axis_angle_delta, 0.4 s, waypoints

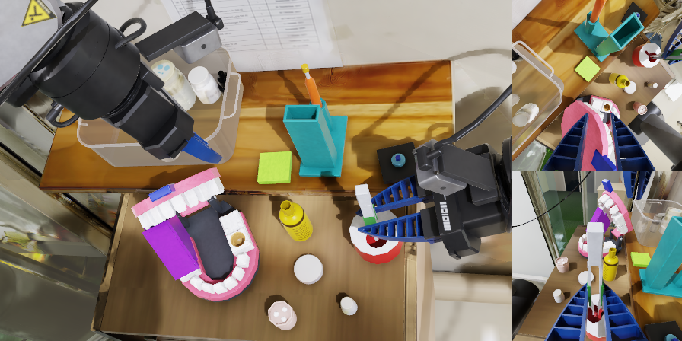R 405 -104 64, -14 93 -34, 99 15 3, 16. L 456 81 144, 0 -30 -95, -66 -72 22, 30. Camera 151 -195 717, 42 31 -85, 14 -95 -28

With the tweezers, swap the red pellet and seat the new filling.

right position: -0.1 0.0 -1.6; rotation: -0.02 0.99 0.12 0.4; gripper: 0.1
left position: 0.0 0.0 0.0; rotation: 0.82 -0.49 -0.28 0.1; gripper: 3.0
